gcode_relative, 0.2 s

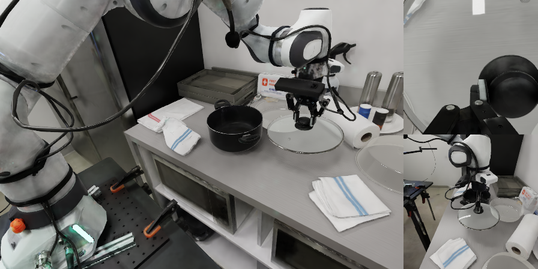R 717 -196 169, 1 -3 -100, -1 100 -3, 46. Camera 48 -474 605, 51 65 -56, 72 -68 -13

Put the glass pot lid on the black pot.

G91 G1 X-3.5 Y26.4 Z11.4 A0.2 B0.0 C0.2 S5.8
